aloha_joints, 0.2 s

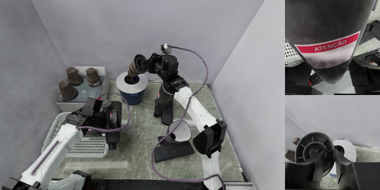R joints 30 126 130 -7 1 24, 564 32 378, 88 48 -5, 42 -81 -41, 24. L joints -13 69 62 -53 15 -23, 246 189 185, 41 -37 -83, 1 -91 41, 82. Camera -60 33 867, 63 2 -78, 6 -100 2
[-0.227, 1.207, 1.085, -0.926, 0.262, -0.400, 0.95, 0.523, 2.199, 2.273, -0.129, 0.023, 0.427, 0.28]

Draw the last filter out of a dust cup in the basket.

[-0.114, 1.206, 1.135, -1.114, 0.091, -0.631, 0.47, 0.518, 2.223, 2.283, -0.075, 0.044, 0.407, 0.00]
